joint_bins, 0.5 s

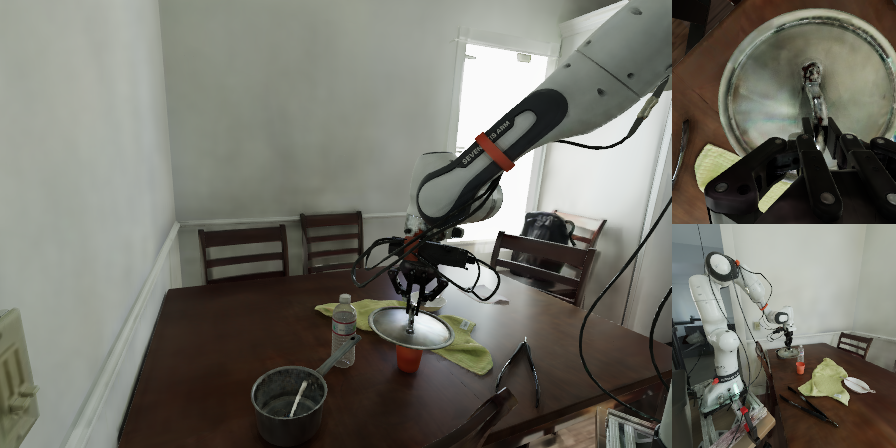R joints 4 -8 -15 -145 1 141 59, 456 -78 220, 5 3 -100, 94 34 6, 14. Camera 167 573 556, 61 -77 -21, -78 -63 3

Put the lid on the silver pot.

141 146 145 144 132 128 164 0
